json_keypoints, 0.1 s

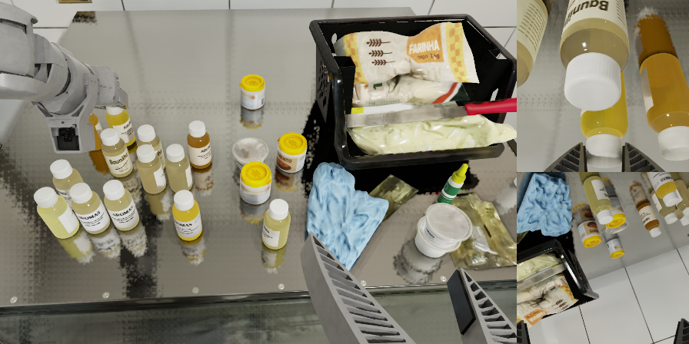R 363 -264 296, 92 1 -39, 11 95 30, 119. L 813 73 102, 69 -1 -72, 1 100 0, 29. Camera 246 -148 547, 65 -7 -75, -7 -100 4
{"right": {"points": [252.9, -265.7, 342.2, 355.6, -329.8, 274.9, 371.2, -198.5, 316.2]}, "left": {"points": [729.9, 74.6, 188.7, 813.4, 97.9, 102.2, 813.0, 49.0, 102.5]}}

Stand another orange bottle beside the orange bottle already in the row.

{"left": {"points": [730.0, 76.4, 183.3, 813.6, 106.7, 96.8, 813.1, 43.9, 97.1]}}
